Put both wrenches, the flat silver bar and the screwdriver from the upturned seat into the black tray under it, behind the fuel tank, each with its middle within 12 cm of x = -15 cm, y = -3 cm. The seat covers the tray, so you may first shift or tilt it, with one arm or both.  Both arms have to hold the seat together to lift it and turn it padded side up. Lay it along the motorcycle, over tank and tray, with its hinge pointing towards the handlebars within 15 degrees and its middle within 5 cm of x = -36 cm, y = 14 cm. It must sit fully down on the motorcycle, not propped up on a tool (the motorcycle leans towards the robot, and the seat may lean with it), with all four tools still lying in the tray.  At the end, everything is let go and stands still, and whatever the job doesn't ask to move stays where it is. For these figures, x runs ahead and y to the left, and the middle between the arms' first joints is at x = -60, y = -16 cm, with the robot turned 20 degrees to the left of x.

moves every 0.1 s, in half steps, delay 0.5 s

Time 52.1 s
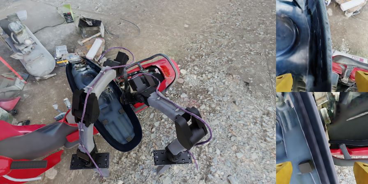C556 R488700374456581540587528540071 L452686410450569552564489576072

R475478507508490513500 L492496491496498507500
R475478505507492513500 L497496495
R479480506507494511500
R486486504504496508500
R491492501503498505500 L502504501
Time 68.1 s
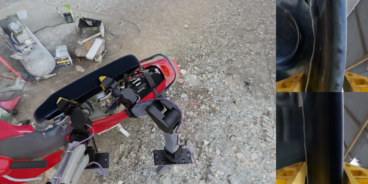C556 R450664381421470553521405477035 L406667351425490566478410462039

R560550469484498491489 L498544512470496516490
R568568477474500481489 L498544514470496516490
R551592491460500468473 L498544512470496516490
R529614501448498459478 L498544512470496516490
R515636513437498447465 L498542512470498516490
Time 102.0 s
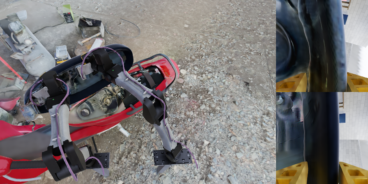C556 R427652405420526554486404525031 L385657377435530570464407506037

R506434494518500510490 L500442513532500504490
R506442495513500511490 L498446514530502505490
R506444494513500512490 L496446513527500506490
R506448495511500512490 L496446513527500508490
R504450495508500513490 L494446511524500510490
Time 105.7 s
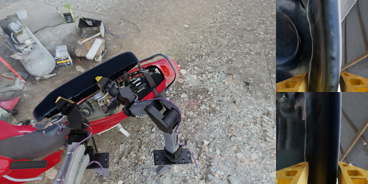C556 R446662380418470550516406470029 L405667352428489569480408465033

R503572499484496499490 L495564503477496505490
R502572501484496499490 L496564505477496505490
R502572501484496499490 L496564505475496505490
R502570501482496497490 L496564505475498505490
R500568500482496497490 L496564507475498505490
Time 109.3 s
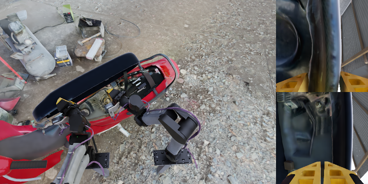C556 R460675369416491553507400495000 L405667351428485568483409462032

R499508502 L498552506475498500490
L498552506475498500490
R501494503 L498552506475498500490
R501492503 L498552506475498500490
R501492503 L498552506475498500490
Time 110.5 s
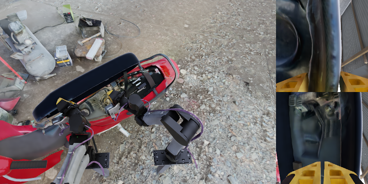C556 R460678368414499551501400500000 L405667351429484568483409461032

R500494500 L498550506475498500490
R500494500 L498550506475498500490
R500494500 L498550506475498500490
R472496514501502504500 L498550506475498500490
R446496531502502507500 L498550506475498500490
R427498544502502507500 L498550506475498500490
R420512546 L498550506475498500490
R434510538497502501500 L498550506475498500490
R444500533 L498550506475498500490
R465496525494506498500 L498550506475498500490
R478500516491506495500 L498550506475498500490
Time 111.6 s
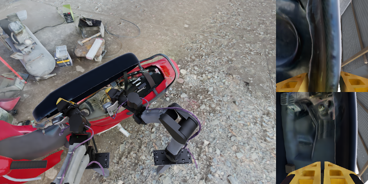C556 R456674371414494551504400496000 L405667351428484568483409461032

R483504514491506495500 L498550506475498500490
R486504510493506496500 L498550506475498500490
R489502509494506498500 L498550506475498500490
R491500508496506501500 L498550506475498500490
R492500506496506501500 L498550506475498500490
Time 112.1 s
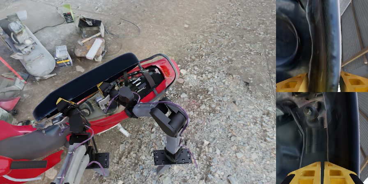C556 R446670377413490549508400494000 L405667351428484568483409461032

R492500506496506501500 L498550506475498500490
R492500506497506501500 L498550506475498500490
R494500505 L498550506475498500490
R496498505 L498550506475498500490
R497498503 L498550506475498500490
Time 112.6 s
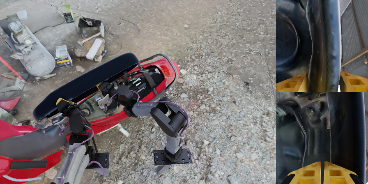C556 R445671377413493550505400496000 L405667351428484568483409461032

R497498503 L498550506475498500490
R497498503 L498550506475498500490
L498550506475498500490
L498550506475498500490
L498550506475498500490
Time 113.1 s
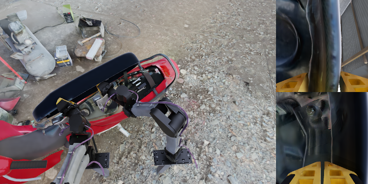C556 R445671378415495552505400497000 L405667351428484568483409461032

L498550506475498500490
L499540504479498500514
L499530502485498500514
L499518502492500500537
L500496500497500501525
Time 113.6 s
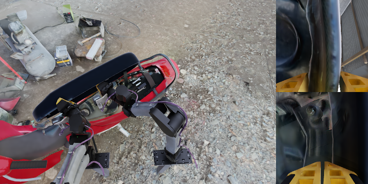C556 R444671378415495552505400497000 L405667351428484568483409461032

L503488499493506502531
L503480497489510503519
L508482496480518502512
L514476496477522501500
L521482500468528501500
L525494501461532498500
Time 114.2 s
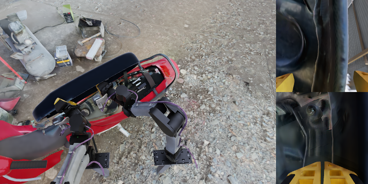C556 R444671378415494552505400497000 L405669351428486568482409462073

L530504497447538494500
L537506489438544489500
L546504481431548485500
L554512475426550481500
L561524471421550477500
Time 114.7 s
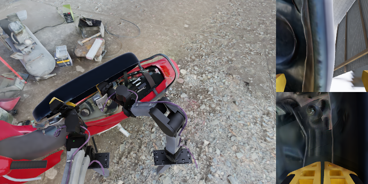C556 R444671378415494552505400497000 L405666349433490574478408468089

L565530466417548476500
L564508457420542475500
L560482448424536476500
L548450448440526479500
L537436449452518481500
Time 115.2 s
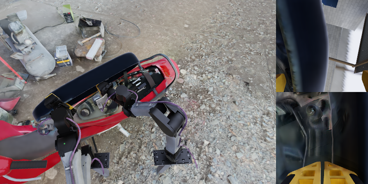C556 R444671378415494552505400497000 L406661347448519583467405501089

L534464452466514487500
L532492458475512492500
L531518462480512496500
L525508466487510500500
L521496473494510505500
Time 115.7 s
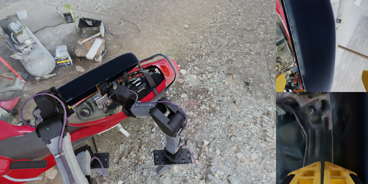C556 R444671378415494552505400497000 L412653344467557576456420541089

L520492475496510505500
L516492482497508503500
L511490485499506504500
L507494490
L504498495
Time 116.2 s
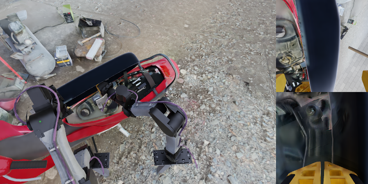C556 R444671378415494552505400497000 L413651341472567569452428550089

hold
hold
hold
hold
hold
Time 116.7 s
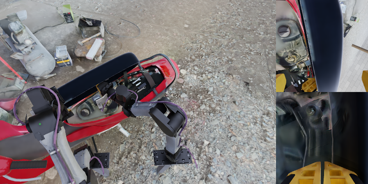C556 R444671378415494552505400497000 L416650339474568569456428554089

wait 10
R528504486497500495500
R553510473497500491500
R573516460494500486500
R582512459493502483500
R579520462496506486500
R574524465499508491500
R568528471504512495500
R559528479507514498500
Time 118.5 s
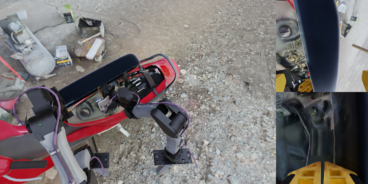C556 R447674374414497551503400499000 L416650338474568569456428554089

R548526488509516499500
R537522495513516500500
R523514507516516503500
R510514514516514503500
R500516519516512503500
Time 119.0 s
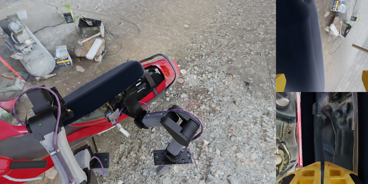C556 R459692361412517545486402511000 L416650338474568569456429554089

R493516523516510503500
R486504531519510506500
R478490537522508509500
R470472541525506514500
R464466547525504514500
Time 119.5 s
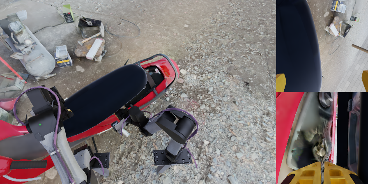C556 R467713354418535545472406521000 L416650339474568569456428554089

R455458555526504517500
R450450560528504517500
R442438564531502522500
R439428569532502525500
R440430569532502525500
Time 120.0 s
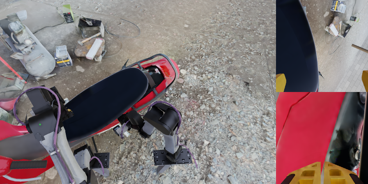C556 R470731353424548543461413529000 L416650339474568569456428554089

R442436570530504524500
R452452560526504519500
R463468551520504515500
R475488540514504509500
R486510531508504502500
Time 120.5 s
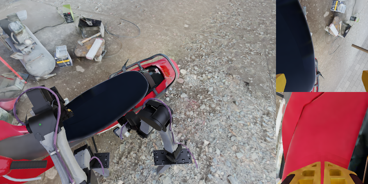C556 R469739354426554541456416531000 L416650339474568569456428554089

R500530519502504494500
R515552505495504488500
R518550503494502486500
R519548500492502485500
R521548498491502482500
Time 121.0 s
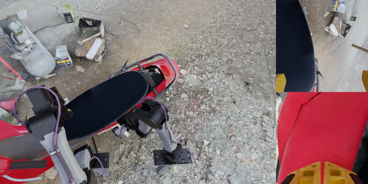C556 R467741355425551542457414528000 L416650339474568569456428554089

R521550498489504482500
R521550498489504482500
R521550498489504482500
R522548496489502482500
R522546490489502482500
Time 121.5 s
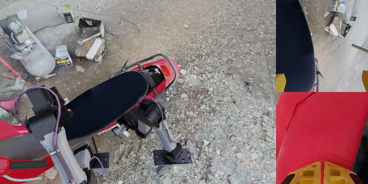C556 R466741357424547544460412525000 L416650339474568569456428554089

R519542487489500482500
R517538486490500484500
R514532488492500487500
R510524488492500491500
R507514492495500494500
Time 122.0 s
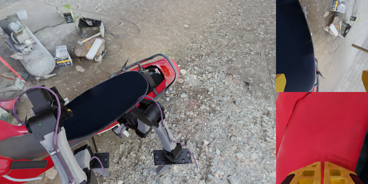C556 R466742358424548545460412526000 L416650339474568569456428554089

R502506492
R501502496
hold
hold
hold
